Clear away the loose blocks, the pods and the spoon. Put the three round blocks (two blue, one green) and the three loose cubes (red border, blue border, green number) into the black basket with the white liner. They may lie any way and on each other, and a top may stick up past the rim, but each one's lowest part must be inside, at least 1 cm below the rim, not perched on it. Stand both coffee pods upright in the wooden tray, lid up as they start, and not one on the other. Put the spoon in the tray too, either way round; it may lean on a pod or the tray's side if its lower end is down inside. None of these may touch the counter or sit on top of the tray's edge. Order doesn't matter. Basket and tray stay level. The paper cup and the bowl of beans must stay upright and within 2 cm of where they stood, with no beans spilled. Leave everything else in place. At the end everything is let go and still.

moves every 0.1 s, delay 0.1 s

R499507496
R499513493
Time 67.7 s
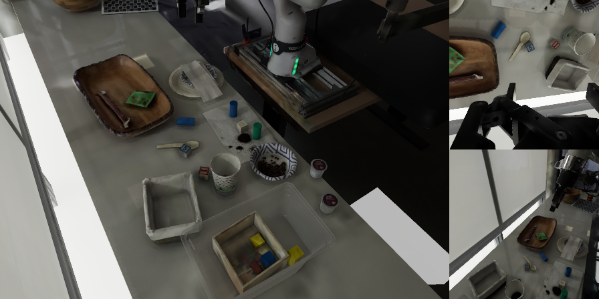C549 R474622472494593465557474422088e578547562

R497531482503498500483
R495546473505496501483
R493559464509493501472
R492568460512491501481
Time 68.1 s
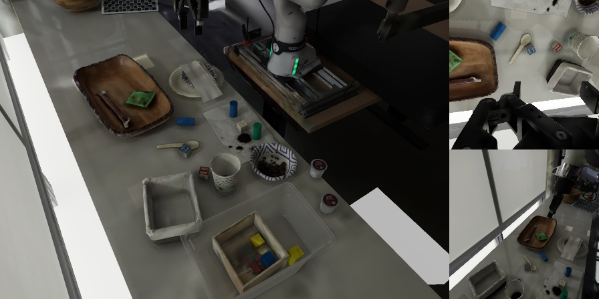C549 R474630468495594467559477423072e573546559

R489570459515488502490
R487569459517487503500
R484566458518486504500
R484565456518486505500
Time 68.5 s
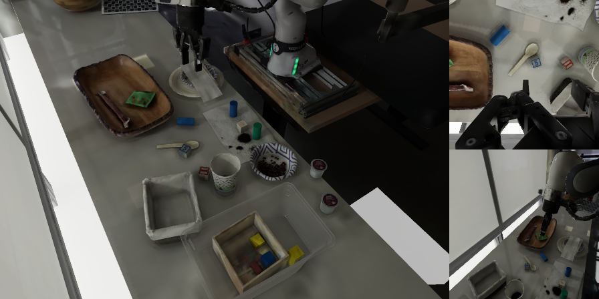C549 R474652458496598482568489428058e559544545

R484566455517486506500
R484567455516486506500
R484568455514487506500
R484569456513488506500
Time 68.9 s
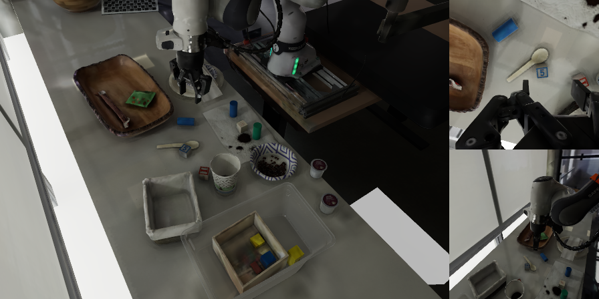C549 R472669449492600497578504438058e545546530

R485563460510491505500
R486557464508493504500
R487542472505496503500
R487529479503498503500
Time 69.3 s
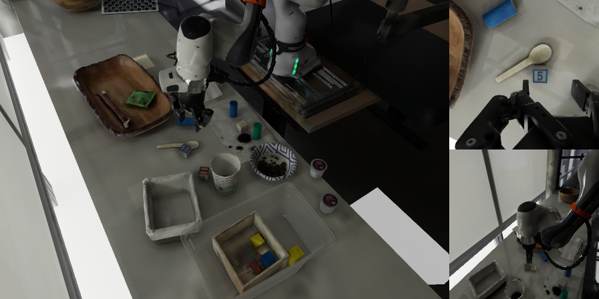C549 R471691439487599509585515449058e531555514

R487514486
R489504490
R490499493
R492497495
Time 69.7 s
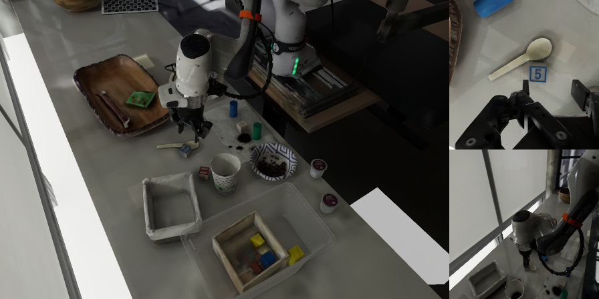C549 R470697435487599511586517451058e527559509

R493497496
R493498497
R495499497
R497500498
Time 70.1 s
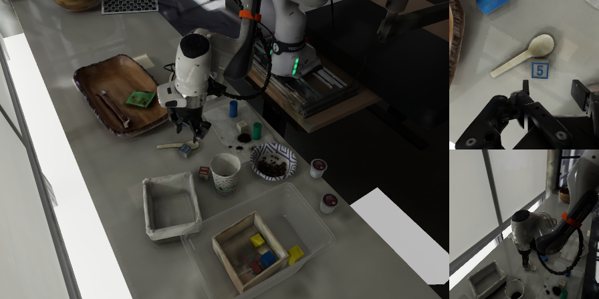C549 R468696434485598510585518451058e527559508

R498501499
hold
hold
hold
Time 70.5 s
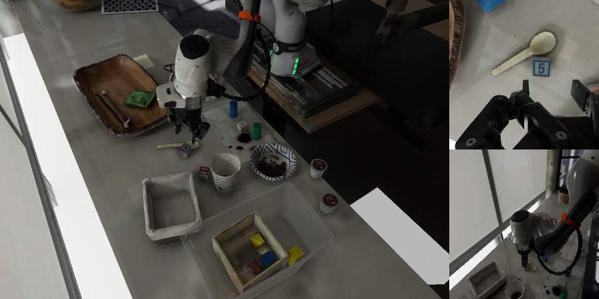C549 R468697434485598511585519451058e527560508

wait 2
R499507502
R498516503
R495533504
R493547504499498500500
R493550503
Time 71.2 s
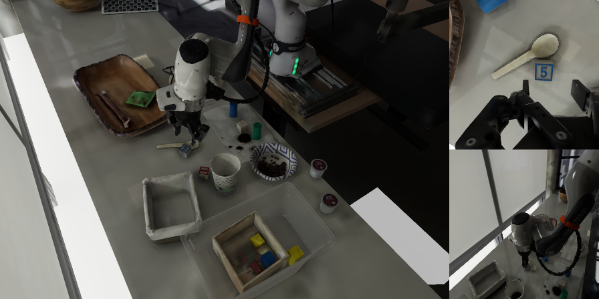C549 R467701435485598511585519451058e525562506

R493547502
R494534499
R495522497
R497511496
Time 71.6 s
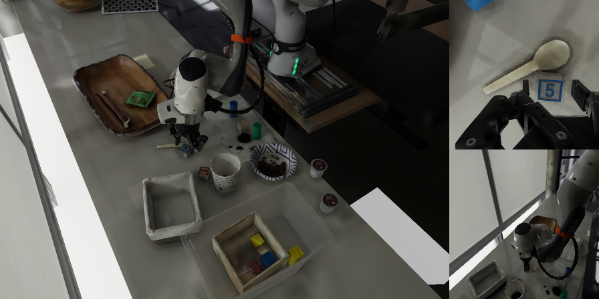C549 R465715437485598511586519452058e520568501

R498505496
R499501497
R499500497
R499501498499500500460
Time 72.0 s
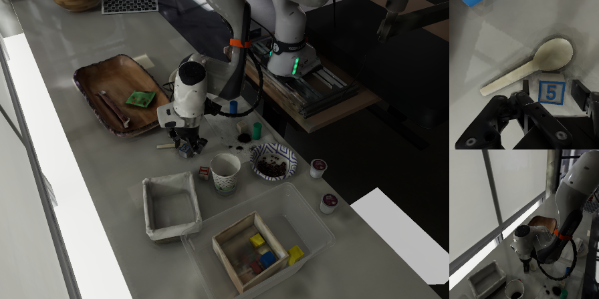C549 R465717437485598511586519452058e519570500

R499501498499500500460
R499501499499500500460
R500501499499500500460
R500501500499500500464
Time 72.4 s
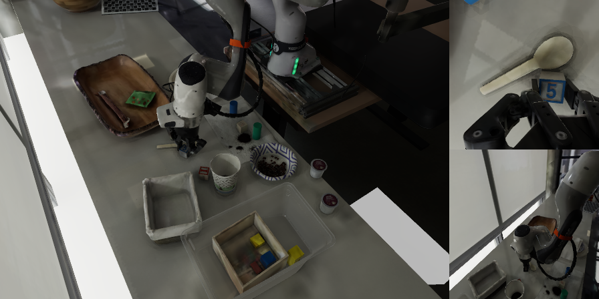C549 R464717436485598510586518452034e519570500

R501501500500500500469
R501501501500500500469
R501501501500500500469
R502492500
R503483498
R503463488500503499490
R503444478500506499490
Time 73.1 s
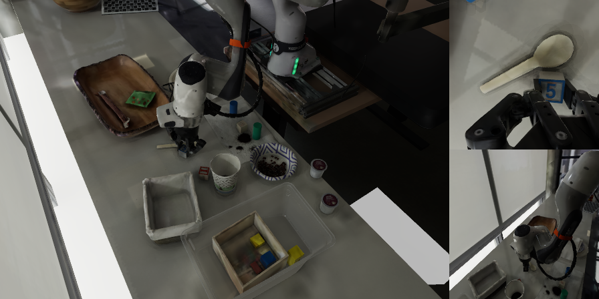C549 R464716436484598510586519452032e519569500

R501432464499512497490
R500429453499517495490
R499435445498521494490
R497444440498524493490
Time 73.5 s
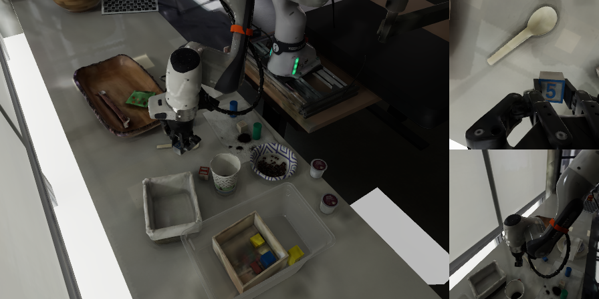C549 R462702427485598509581518444032e523566502

R500456435497526493490
R502466430496528492490
R510481425496528492490
R516491422496528492490
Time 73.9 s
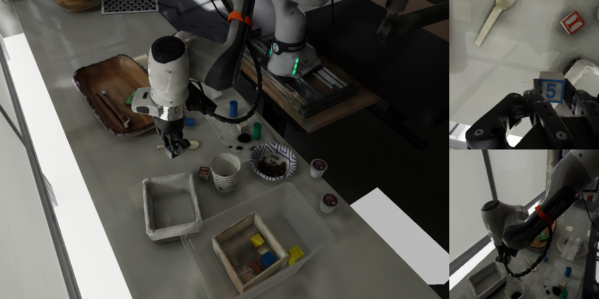C549 R460685410490599508565513425032e524568498

R521510426496527492490
R523524431496525492490
R518542447496523493490
R512554461495521494490
